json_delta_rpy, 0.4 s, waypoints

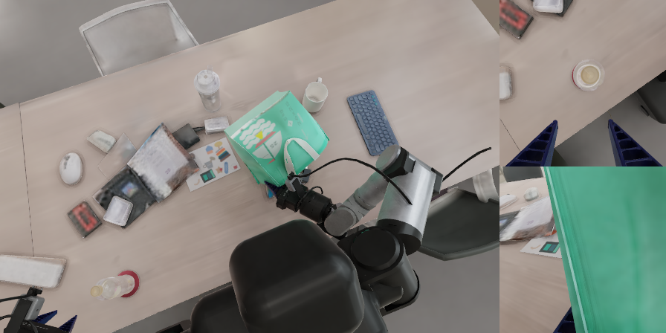R 337 -138 91, 79 53 -31, 49 -85 -21, 5. L 172 486 323, 31 -22 -93, -57 -82 0, 50. Camera 130 14 1119, 26 -11 -96, -38 -92 0

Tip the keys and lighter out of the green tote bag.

{"right": {"position": {"x": 0.1, "y": -2.9, "z": -2.8}, "rotation": {"roll": 0.3, "pitch": -0.9, "yaw": -0.2}, "grip": 0.00}, "left": {"position": {"x": 0.5, "y": -0.3, "z": 0.3}, "rotation": {"roll": -0.1, "pitch": 0.0, "yaw": 0.0}, "grip": 0.50}}
